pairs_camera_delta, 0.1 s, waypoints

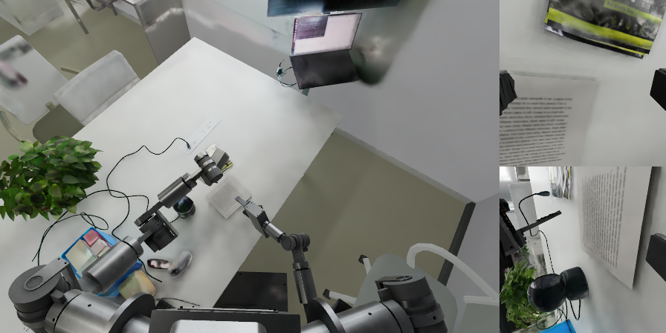R -35 181 1281, -62 -39 68, 30 69 66, 96. L -142 31 1378, 16 22 96, 54 -84 10, 96. Camera 1321, 1 -44 -90

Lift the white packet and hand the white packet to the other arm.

R: position x=-6 y=-3 z=+13 rotation rx=-0.2 ry=-0.1 rz=+0.1 | L: position x=+4 y=+10 z=+26 rotation rx=+0.0 ry=-0.1 rz=-0.2 grip=+1
